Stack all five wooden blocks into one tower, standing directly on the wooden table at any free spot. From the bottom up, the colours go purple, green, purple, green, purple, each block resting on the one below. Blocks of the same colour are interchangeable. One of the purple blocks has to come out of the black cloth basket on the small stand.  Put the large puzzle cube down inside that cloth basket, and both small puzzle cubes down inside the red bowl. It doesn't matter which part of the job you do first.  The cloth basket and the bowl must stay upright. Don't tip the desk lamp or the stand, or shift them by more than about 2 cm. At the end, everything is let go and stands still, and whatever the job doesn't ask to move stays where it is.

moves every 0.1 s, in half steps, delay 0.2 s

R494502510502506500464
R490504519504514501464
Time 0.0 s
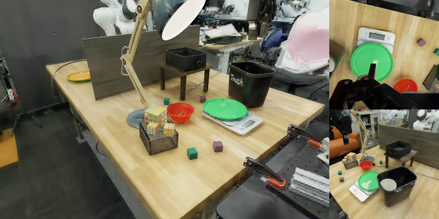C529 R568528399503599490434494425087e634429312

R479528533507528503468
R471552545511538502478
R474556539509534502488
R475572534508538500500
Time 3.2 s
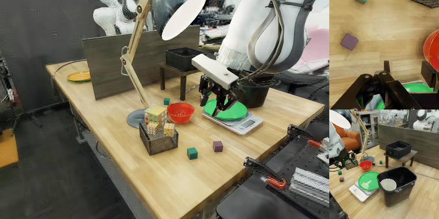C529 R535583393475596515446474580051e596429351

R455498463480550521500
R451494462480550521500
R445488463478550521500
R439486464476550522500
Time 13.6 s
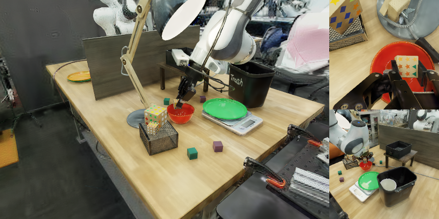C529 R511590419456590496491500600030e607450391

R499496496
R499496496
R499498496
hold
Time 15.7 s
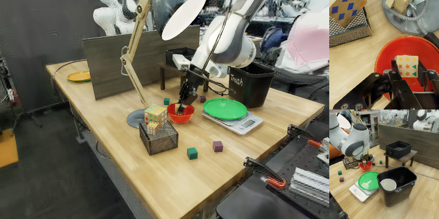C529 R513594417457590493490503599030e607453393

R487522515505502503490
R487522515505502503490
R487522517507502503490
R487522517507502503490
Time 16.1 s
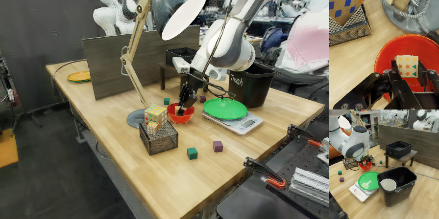C529 R513597417457590493491503600030e606455394

R487524517507500503490
R489522515507500503490
R489522517507502503490
R489522517507502503490
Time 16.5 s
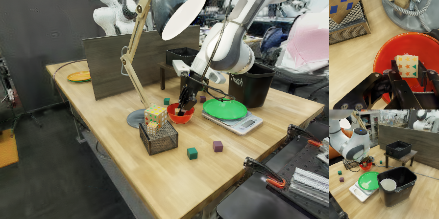C529 R513599417457590493491503600030e605456396

R489522515507502503490
R489520515505500503490
R489514515505500503490
R489510517507502503490
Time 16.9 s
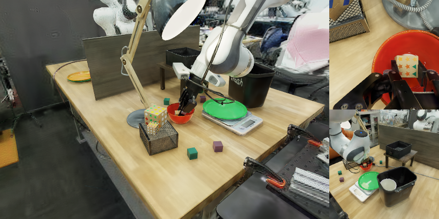C529 R513602417457590493491503600030e604458397

R491508516506502501490
R491506516506502501490
R491504516506502501490
R490504512
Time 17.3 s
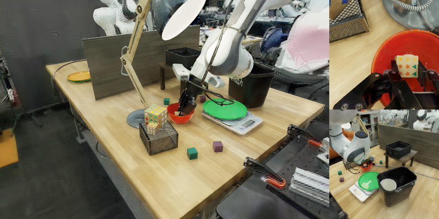C529 R512603417456590493491503600030e603459398

R493502508
R497502503
hold
hold
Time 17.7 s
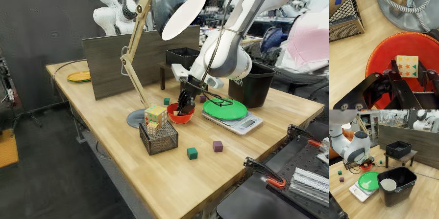C529 R511603419456590496490500600030e601460397

hold
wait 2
R500498500498502500514
R500498500498500500509
R500498500500500500509
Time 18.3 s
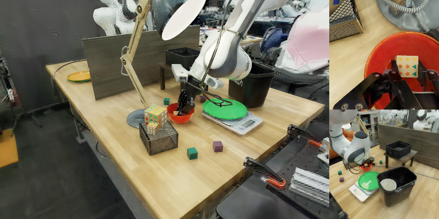C529 R511603419456590496491500600030e601460397

hold
hold
hold
hold
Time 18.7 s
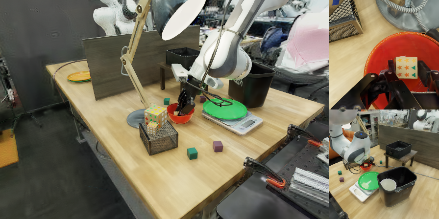C529 R511603419456590496491500600039e601460397

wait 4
R506490499
R510480500
R520460500
R533442499
R545424480
R556412457501496494500
R553424427502494491500
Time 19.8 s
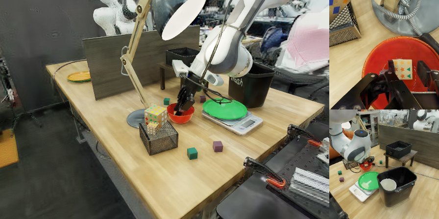C529 R511599421453588497493500600039e604458396

R549442405502494489500
R542460392503494487500
R533474390503494487500
R528480395506496489500
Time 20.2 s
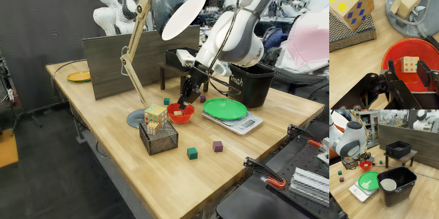C529 R514588412453588496491500600039e610449390

R523484401506496490500
R520488403506496490500
R516490404507494492500
R514492407507492492500
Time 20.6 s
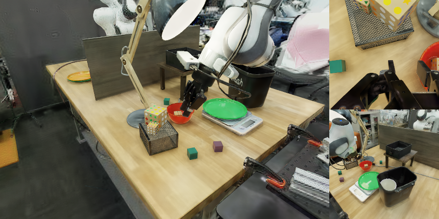C529 R515586396457590493487501599039e607443383

R510494408508490492500
R508496408508486490500
R506496408508486490500
R503498411510482490500
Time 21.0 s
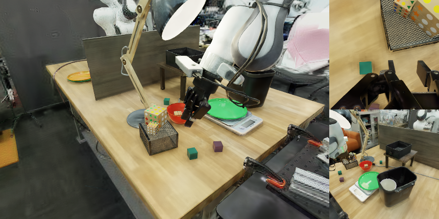C529 R515586381459591491480501598039e601440377

R501500412510478488500
R500502416512476487500
R498508418515470482500
R497514423516466478500
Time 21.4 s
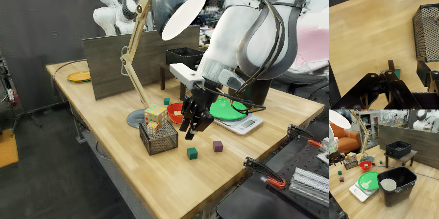C529 R513587365464592488470501595039e594437370

R499510447515472482500
R487506462518470482500
R484508473520466479500
R477510480523460474500
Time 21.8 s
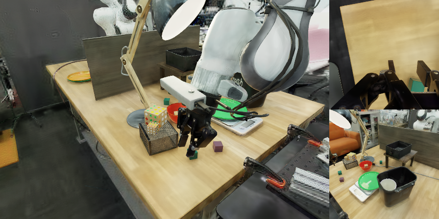C529 R512589351473595487455499589039e586436361

R467506483527456474500
R463502498529456475500e463500416
R461500509531460475500
R460496523533462472500
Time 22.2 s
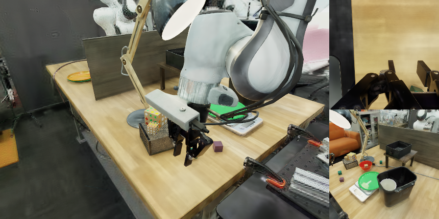C529 R509592347486599493438497579039e579436350

R458494532533464472500
R455490545535466472500
R452492554537468471500
R448488563539470471500
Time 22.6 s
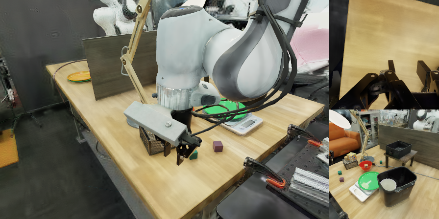C529 R504591348498600507423494564039e575436341

R445484567541472471500
R446476571540476469500
R448472569537480471500
R458476559531484475500
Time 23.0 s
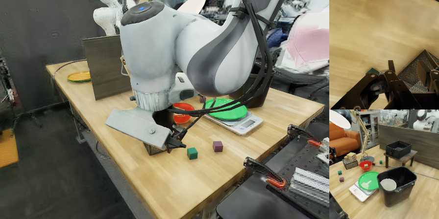C529 R497588356508596526414494550039e571439338

R462474558529484475500
R466470561529484475500
R473476553524486478500
R480484541517490482500
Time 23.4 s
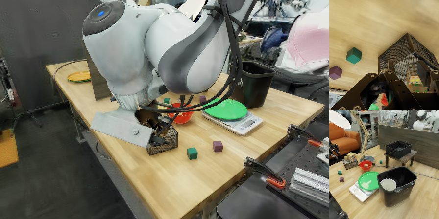C529 R491583364516589542410495544039e566442336

R487490532511492483500
R492492528509492484500
R493494526509492486500
R496496519506492489500
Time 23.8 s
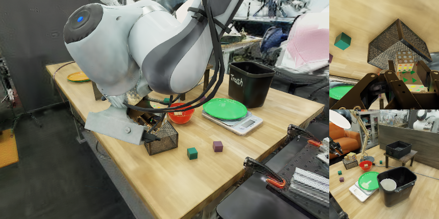C529 R488580370520584550409497541039e563444335

R499498513504492489500
R500498510504492489500
R502496508502494489500
R502498508502494489500
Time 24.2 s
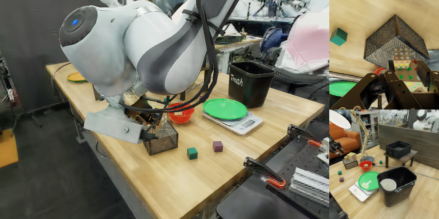C529 R487580371520583552409497541039e562445335

R502498508502494489500
R501500504500494492500
hold
hold
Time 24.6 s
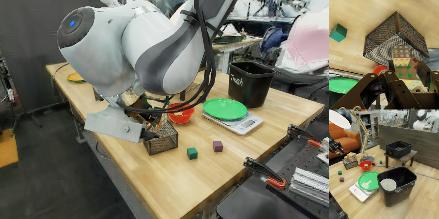C529 R487579372522582553408499539039e562445335

hold
hold
hold
hold
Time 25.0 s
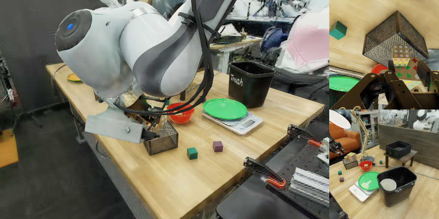C529 R487579373522582553407501537039e561446335

R504504501498502502514
R505508505497502503514
R505510505497500503511
R508514507
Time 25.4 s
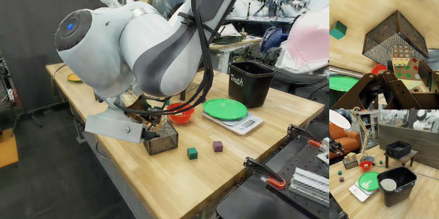C529 R487579373522582553407501537047e561446335

R508518507493498504500
R507520505493498504500
R505522505491498506500
R507524505489498506500
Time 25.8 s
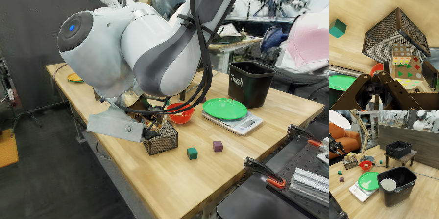C529 R488580374523581553407502537053e561446335

R507522505489498506500
R510524506491498506500
R509524504492498508500
R507524503492496508500
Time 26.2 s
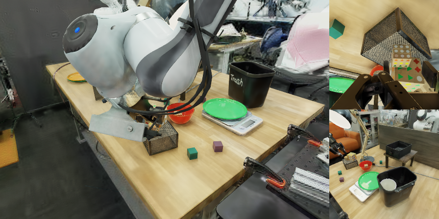C529 R488582376522582552407502537053e561446336

R507524503493496506500
R507524505493498506500
R505522505495498505500
R506522507495498505500
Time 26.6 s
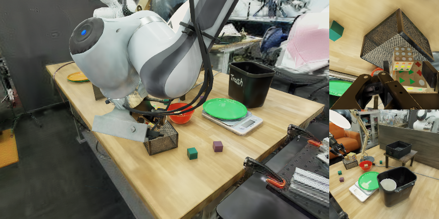C529 R489584377522583551407502537053e560447336

R506524507495496505500
R503522505495496505500
R503522505495496507500
R504520507495496507500
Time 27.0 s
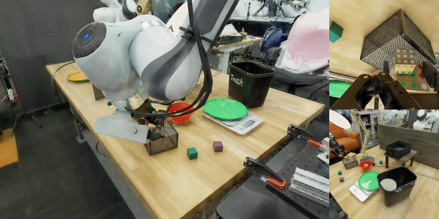C529 R489586378522583550407502537053e560448337

R504520507497496507500
R504518507497496505500
R503514505497496505500
R502512502497496507500
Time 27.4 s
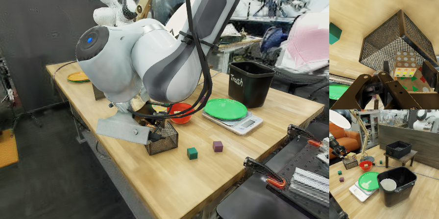C529 R490588378522584550407502537053e559448337

R500510502497496507500
R500508502497496507500
R500508502497496507500
R502506502497498505500
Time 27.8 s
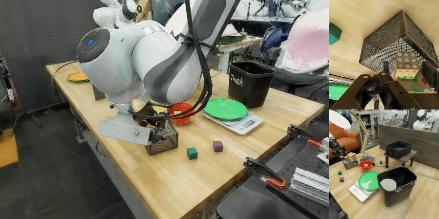C529 R490589379522584550407502537053e559449338

R504504499
R503500497
R501496494
R501494494
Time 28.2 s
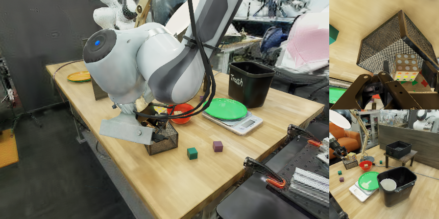C529 R490590380520585549406501535053e559449338

R501494496
R502494498
R502494502
R502496502
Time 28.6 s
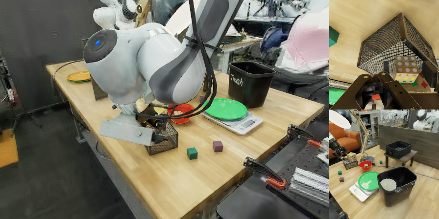C529 R490590379519585549406501535053e559448339

R502498502
hold
hold
hold
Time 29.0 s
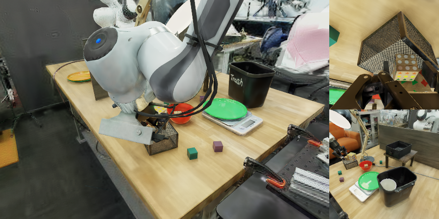C529 R490589379519585549407500536053e559448339

R502500500502500500460
R500500500502500500460
R500500500502500500460
R500500500500500500461
R500500500500500500470
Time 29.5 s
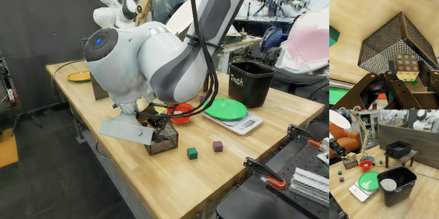C529 R490590379519585549407500536034e559448339

R500500500500500500470
R500500500500500500470
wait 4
R499490494
R495480489
R493462479
R493446469496500499490
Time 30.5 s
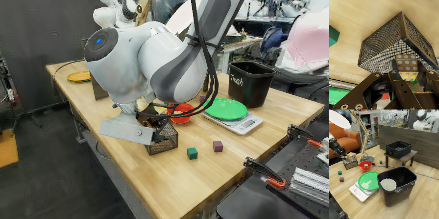C529 R490589379519585549407500536030e560448339

R505424456491496498490
R517408445487494497490
R546414451485488495490
R573424459483484496490
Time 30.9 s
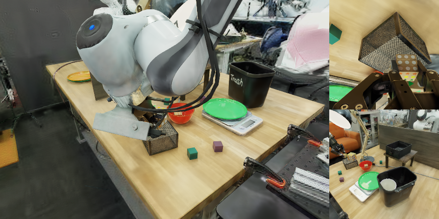C529 R488582375517586549406499535030e563444338

R589438468482482494490
R601460484483478496490
R603476494481474498490
R602488500480472500490
